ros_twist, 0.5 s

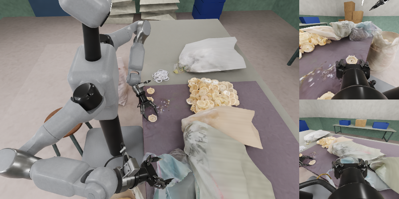R 306 -444 254, 76 33 -56, 40 -92 2, 88. L 284 -8 15, 40 -75 -53, -88 -48 1, 75. Camera 216 -725 991, 4 67 -74, 100 -6 0

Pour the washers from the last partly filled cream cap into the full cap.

right_twist: {linear: {x: 0.000, y: 0.000, z: 0.000}, angular: {x: 0.00, y: 0.00, z: 0.00}}
right_gripper: {position: 0.088}
left_twist: {linear: {x: -0.006, y: 0.012, z: 0.033}, angular: {x: 0.00, y: 0.01, z: 0.01}}
left_gripper: {position: 0.088}
